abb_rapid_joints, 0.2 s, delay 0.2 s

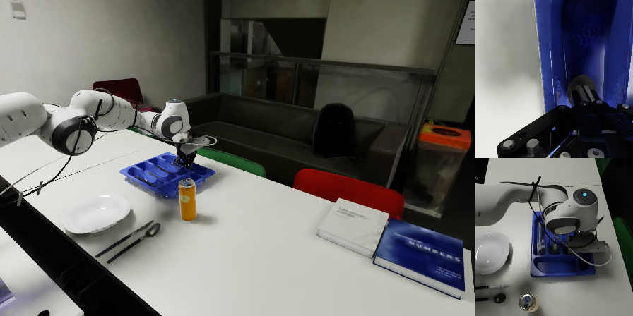R joints -3 76 9 -39 -12 123 -79, 833 10 20, 14 -3 -99, -99 10 -14, 0. Camera 9 -831 626, 75 51 -42, 57 -82 3
MoveAbsJ [-2.5,76.2,9.2,-39.2,-12.2,123.3,-79.0], vmax, fine, tool0;
g_MoveTo 0.0;

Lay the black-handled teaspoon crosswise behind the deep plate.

MoveAbsJ [-5.7,77.0,10.4,-37.7,-11.5,120.8,-86.4], vmax, fine, tool0;
g_MoveTo 0.2;
